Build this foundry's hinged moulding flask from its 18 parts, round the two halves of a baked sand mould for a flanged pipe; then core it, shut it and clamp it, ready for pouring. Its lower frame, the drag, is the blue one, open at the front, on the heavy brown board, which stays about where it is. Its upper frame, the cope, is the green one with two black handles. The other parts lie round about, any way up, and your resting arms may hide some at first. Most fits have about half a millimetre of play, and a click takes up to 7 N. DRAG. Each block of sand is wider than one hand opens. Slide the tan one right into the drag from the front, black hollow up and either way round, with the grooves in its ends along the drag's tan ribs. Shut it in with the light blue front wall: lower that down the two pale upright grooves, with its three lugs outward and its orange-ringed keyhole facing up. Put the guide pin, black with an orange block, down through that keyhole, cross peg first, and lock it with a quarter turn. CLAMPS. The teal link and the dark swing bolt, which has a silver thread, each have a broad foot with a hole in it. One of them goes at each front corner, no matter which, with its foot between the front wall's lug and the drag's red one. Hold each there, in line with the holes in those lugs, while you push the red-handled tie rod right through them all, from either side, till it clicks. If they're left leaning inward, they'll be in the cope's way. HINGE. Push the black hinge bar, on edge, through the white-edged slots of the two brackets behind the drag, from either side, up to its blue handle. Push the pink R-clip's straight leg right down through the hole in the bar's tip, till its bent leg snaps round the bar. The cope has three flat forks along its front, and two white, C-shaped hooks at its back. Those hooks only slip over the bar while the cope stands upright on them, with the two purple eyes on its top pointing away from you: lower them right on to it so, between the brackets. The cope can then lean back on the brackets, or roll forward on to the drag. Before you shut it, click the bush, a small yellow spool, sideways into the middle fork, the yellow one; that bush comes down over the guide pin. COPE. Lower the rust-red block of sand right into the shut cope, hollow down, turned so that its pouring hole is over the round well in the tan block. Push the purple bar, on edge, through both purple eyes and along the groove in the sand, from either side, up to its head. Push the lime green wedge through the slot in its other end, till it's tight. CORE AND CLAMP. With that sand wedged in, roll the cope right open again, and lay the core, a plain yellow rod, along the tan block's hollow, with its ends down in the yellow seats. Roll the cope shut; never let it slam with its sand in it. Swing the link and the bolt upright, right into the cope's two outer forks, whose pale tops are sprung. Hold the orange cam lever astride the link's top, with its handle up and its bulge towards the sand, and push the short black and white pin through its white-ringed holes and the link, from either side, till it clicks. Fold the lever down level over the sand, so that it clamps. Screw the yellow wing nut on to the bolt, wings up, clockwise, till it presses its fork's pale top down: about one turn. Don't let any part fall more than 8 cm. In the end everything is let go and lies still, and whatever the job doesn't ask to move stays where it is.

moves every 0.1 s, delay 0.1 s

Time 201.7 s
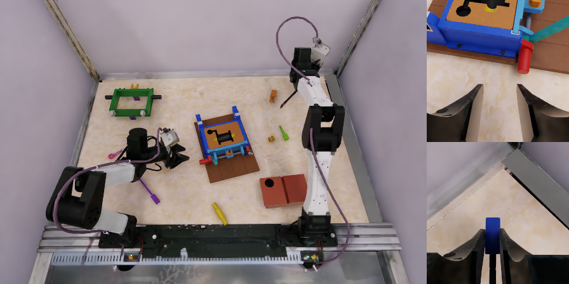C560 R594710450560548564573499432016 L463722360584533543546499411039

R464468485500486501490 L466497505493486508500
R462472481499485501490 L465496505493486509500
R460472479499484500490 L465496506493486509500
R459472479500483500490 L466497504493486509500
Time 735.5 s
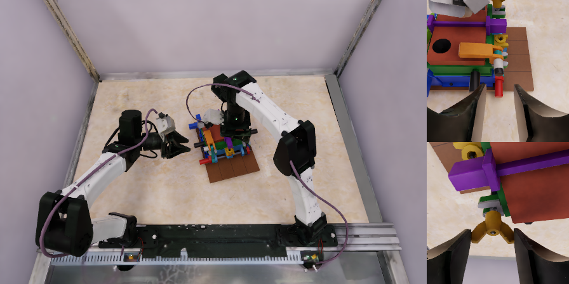C560 R517706369502600497501503600049 L469696355594524526527497404032

R502498503501516499490
R502499503501523499490
R503499502501526499490
R503500502501528498490
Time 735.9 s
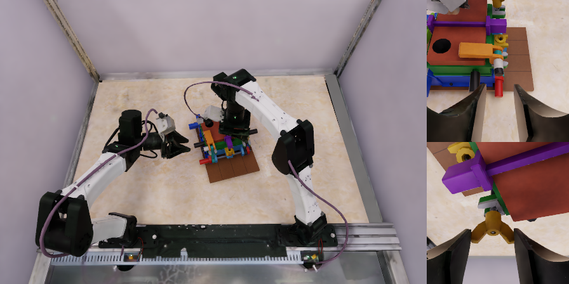C560 R517706370502600497515503599049 L469696355594524526527497404032

R503500502500528498490
R503500502500529498490
R503500501500529498490
R503500501500529498490
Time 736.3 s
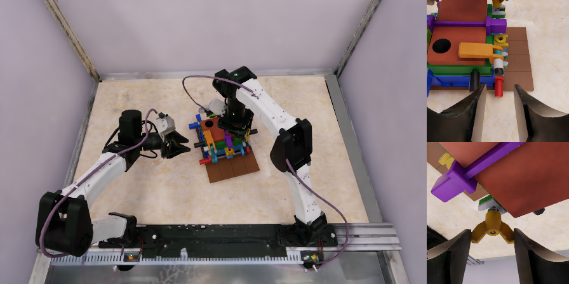C560 R517706371503600496541502591049 L469696355594524526527497404032

R503500500500529498490
R503500500500529498490
R503501500500529498490
R503501500500529498490
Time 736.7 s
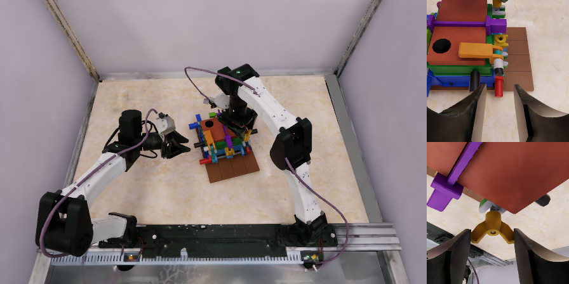C560 R517706371503600496564501577049 L469696355594524526527497404032

R503501500500529498490
R503501500500529498490
R502501500500529498490
R502501500500529498490
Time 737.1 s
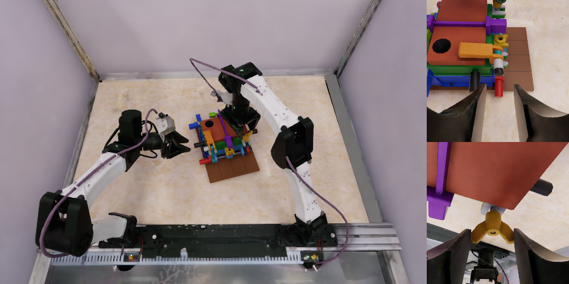C560 R518706372503600495582500557049 L469696355594524526527497404032

R502501500500529498490
R502501500500529498490
R503501499499529498490
R502501499499529498490
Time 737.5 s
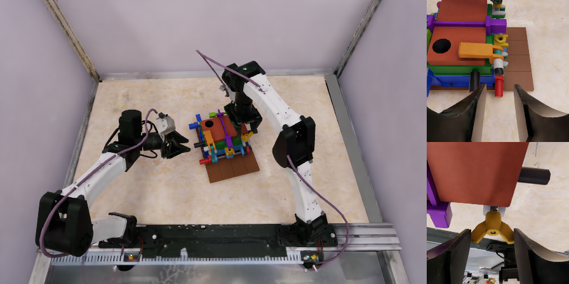C560 R518706373503600495596498530049 L469696355594524526527497404032

R502502498499529499490
R502502497499529499490
R502502497500529499490
R501500498501529499490
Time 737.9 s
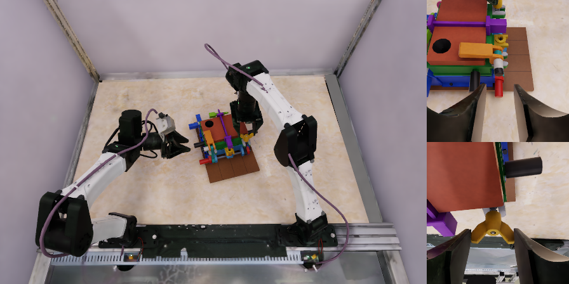C560 R520707373504600492600496503049 L469696355594524526527497404032

R500500499501529499490
R500500500502529499490
R500500499502529500490
R500500499502529500490
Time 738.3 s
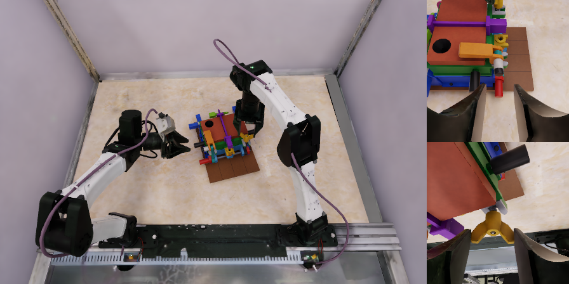C560 R520707373504600491598494480049 L469696355594524526527497404032

R500500500502530500490
R499500500502530500490
R499500500502530500490
R499501500502529500490
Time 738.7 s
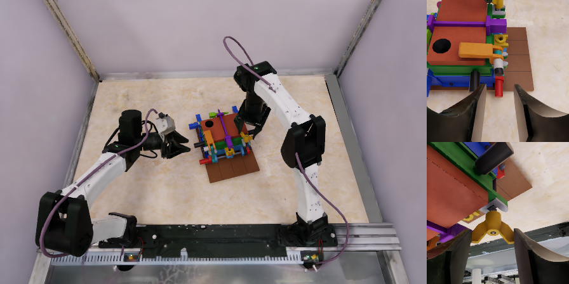C560 R521707373503599490588493454049 L469696355594524526527497404032

R499501500502529500490
R498501500502529500490
R498501500502530500490
R498501500502530500490
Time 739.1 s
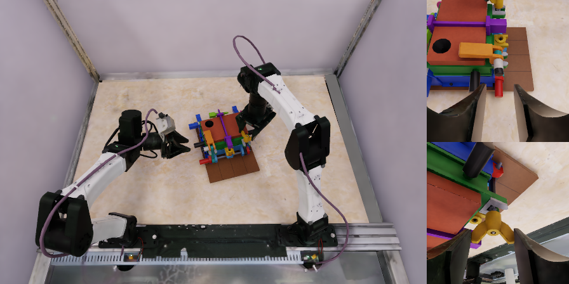C560 R522707372502599490573491432049 L469696355594524526527497404032

R498501500503530500490
R498501499503530500490
R497501499502529500490
R497501500502529500490
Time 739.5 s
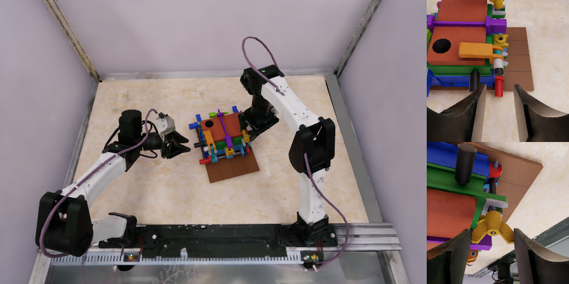C560 R523707372501600490551491415049 L469696355594524526527497404032

R497501499502529500490
R497501498502529500490
R497501498502530500490
R497501498502529500490
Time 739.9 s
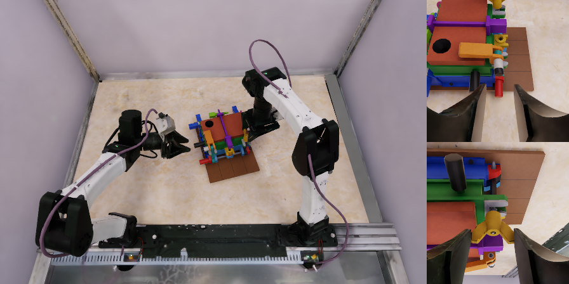C560 R524707372500600490526490404049 L469696355594524526527497404032

R496501499502529500490
R496501499502521500490
R496501500503513500490
R496501500503507500518
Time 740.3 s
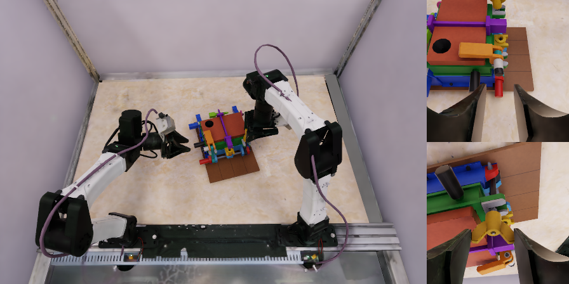C560 R524707371500599490502490401049 L469696355594524526527497404032

R496501500503504501518
R496501501503502501518
R498500498
R499498495
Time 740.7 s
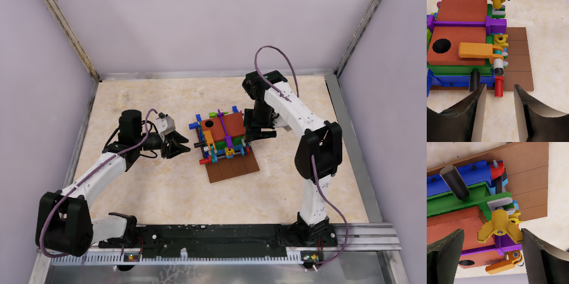C560 R523708373498600492496492400067 L469696355594524526527497404032

R500496495
R501495496
R502496498500492500500
R502498500500484500500
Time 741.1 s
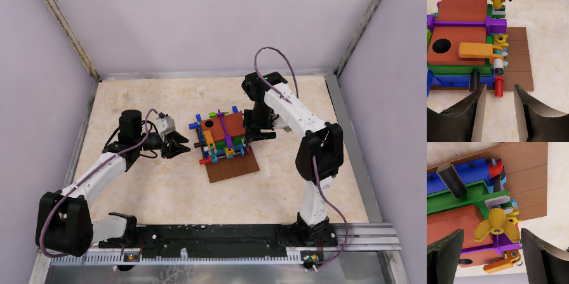C560 R522707372498600493497493400067 L469696355594524526527497404032

R502501501499477500500
R502501502499473500500
R502501503499471500500
R503505502497470499500
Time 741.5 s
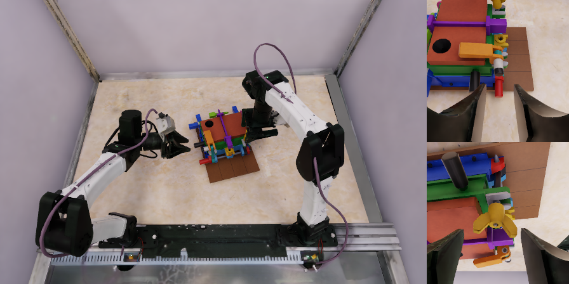C560 R522705372497600496514496401067 L469696355594524526527497404032

R503509501496469498500
R503510501495468498500
R503509500496468498500
R504508500496468498500
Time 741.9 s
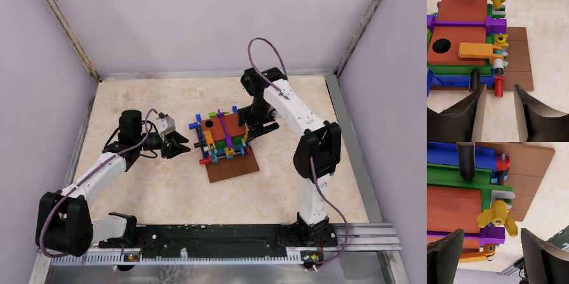C560 R521705373498600496539497408067 L469696355594524526527497404032

R504507499496468498500
R504507500496469498500
R504508500496469498500
R503509500496469498500
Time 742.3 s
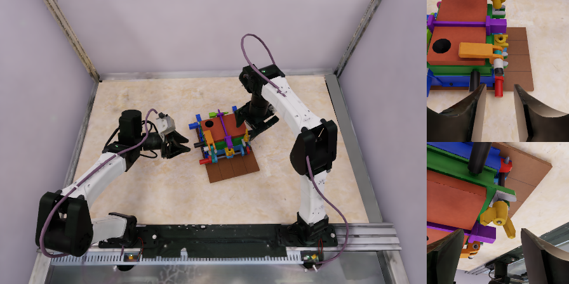C560 R521704373498600496561498421067 L469696355594524526527497404032

R503509500496468498500
R502509500496468499500
R501509499496468499500
R501509499496468499500
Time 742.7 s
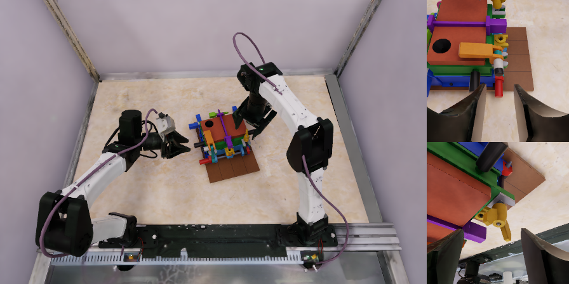C560 R520704374499600496582498442067 L469696355594524526527497404032

R501508500496468499500
R500508500496468499500
R501508500496468499500
R501509499496468499500
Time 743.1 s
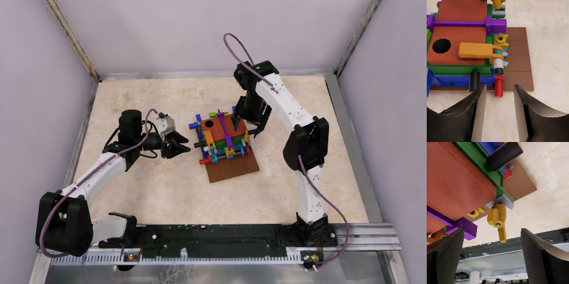C560 R520704374500600496593499463067 L469696355594524526527497404032

R501509499496468499500
R500509500496468499500
R501509501496475499500
R501509501496483498500
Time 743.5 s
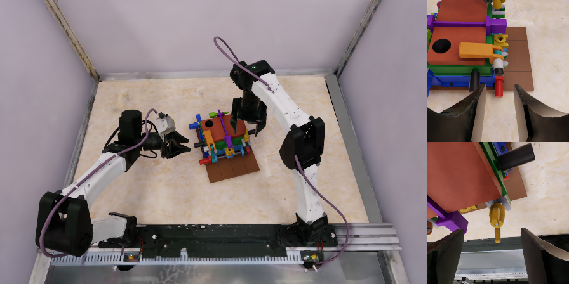C560 R519704373501600497599499488067 L469696355594524526527497404032

R502509500496490498500
R502508501497494498500
R501509501497495499500
R501509502497496499500
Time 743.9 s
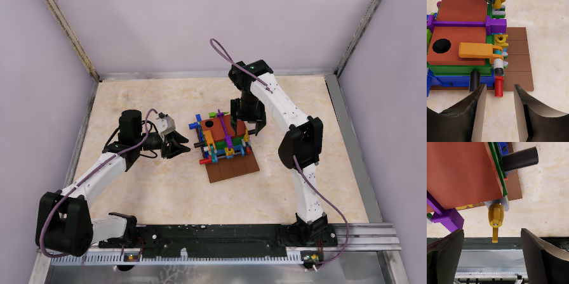C560 R519704373501600496600499496067 L469696355594524526527497404032

R501508501497497499500
R500506501498498499500
R500502500
hold
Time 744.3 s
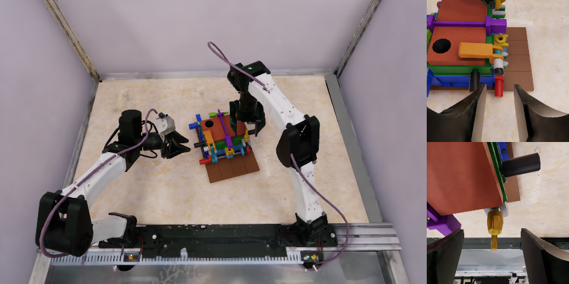C560 R519707373503600493600497500067 L469696355594524526527497404032

R500498500
hold
R500499500500493500500
R499499500500485501500
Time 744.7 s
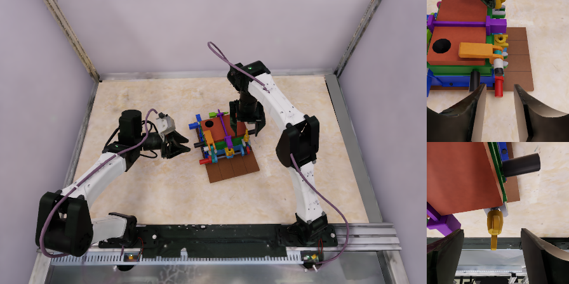C560 R519707373503600493600497501067 L469696355594524526527497404032

R499499500500478501500
R498501499500475501500
R498503498499473500500
R499503498499472500500
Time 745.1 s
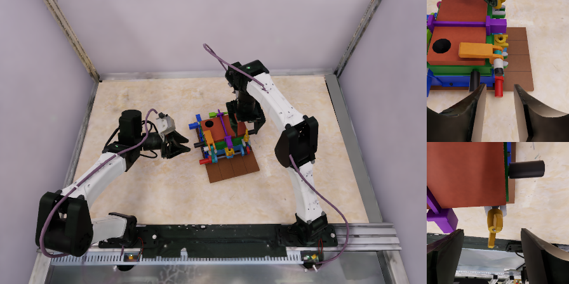C560 R518706373502600495598499519067 L469696355594524526527497404032

R500503499499472500500
R500503499499472500500
R501502499499472500500
R500502499499471500500
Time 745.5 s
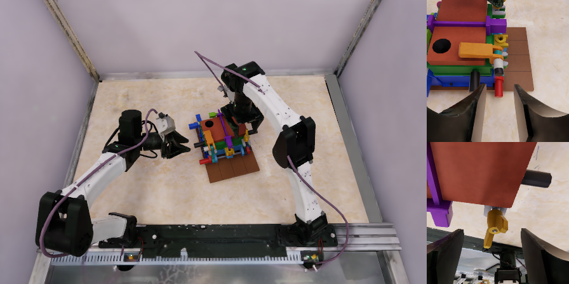C560 R518706373503600496590499543067 L469696355594524526527497404032

R500502498499471500500
R500502498499471500500
R501502498499471500500
R501503498499472500500
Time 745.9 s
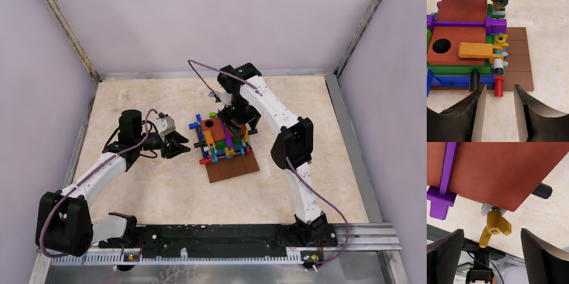C560 R517706372503600497575500566067 L469696355594524526527497404032

R502503498499472500500
R502503497499472500500
R501501497499471501500
R500499498500471502500
